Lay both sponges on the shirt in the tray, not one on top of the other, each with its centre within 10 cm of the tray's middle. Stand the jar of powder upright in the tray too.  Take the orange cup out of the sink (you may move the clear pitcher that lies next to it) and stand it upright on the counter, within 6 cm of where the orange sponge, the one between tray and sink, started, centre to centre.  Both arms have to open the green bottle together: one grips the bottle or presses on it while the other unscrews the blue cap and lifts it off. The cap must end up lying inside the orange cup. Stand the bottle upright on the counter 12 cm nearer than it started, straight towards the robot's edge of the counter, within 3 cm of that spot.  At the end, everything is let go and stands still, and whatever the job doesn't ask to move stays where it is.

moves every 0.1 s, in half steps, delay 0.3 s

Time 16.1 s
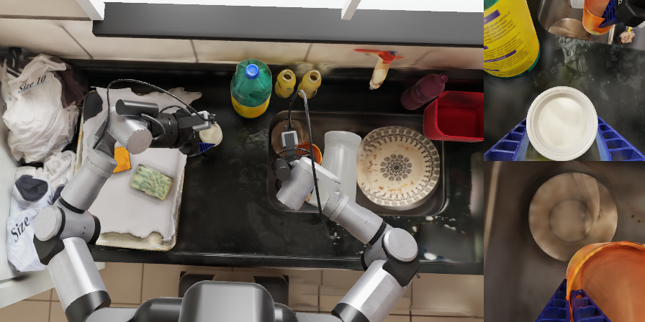C583 R536831291499593537598493518005e583754226 L477798305567573512519499402062e398750240

R431412453502450500496e503476508 L377504499500472500490
R411444435502448500496e487500512 L379500498500472500490
R394480417498450502496 L387506499500472500490
R394496419500454502496 L393510498500472500490e462500441
R392506416500454500496 L429540498498482500490e484520460
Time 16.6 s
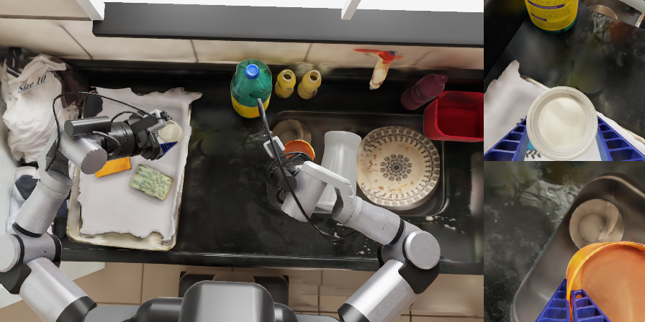C583 R524804282485593534582492557005e587742229 L448791305562573529543500410062e379745227

R392506418500454500496 L459566497500492500490
R394506417500454500496 L486570498
R396506417500454498496 L494566499
R411508427500460498496 L502548500
R427510439500466500496 L500538498
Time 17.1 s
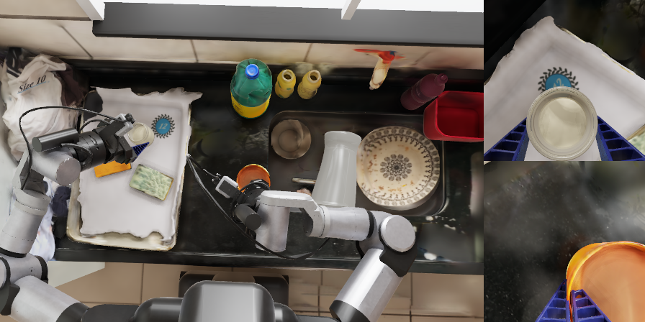C583 R496803261471592525551493585005e576747236 L429800305556573539556501417062e372746216

R461532465500482500496 L500518500
R486550486 L500508500
R501552492e505516489
R501540494
R504522497
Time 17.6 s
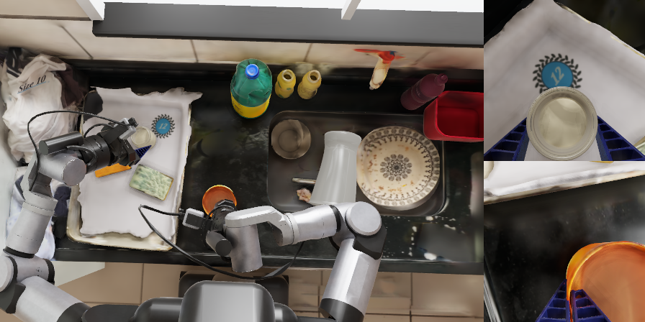C583 R478807248465592517527493596005e562751241 L429809304556573539557500418062e374751215

R504510497
hold
hold
R500502500500500500524 L500500500500500500527
R500500500500500500524 L500498500500500500527
